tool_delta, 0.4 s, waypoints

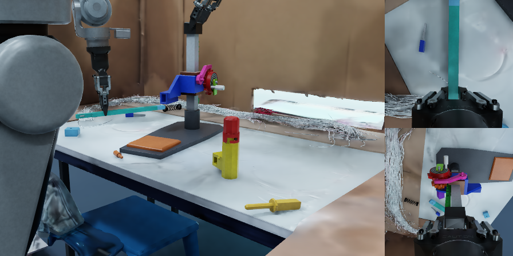R 5 -9 1064, -45 87 20, -42 -1 -91, 41. L -258 235 1156, 5 100 -2, 36 -4 -93, 20. Camera 272, 0 24 97, 100 -1 0

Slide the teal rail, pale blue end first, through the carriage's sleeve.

R500500500500500500459 L489596460462527477480
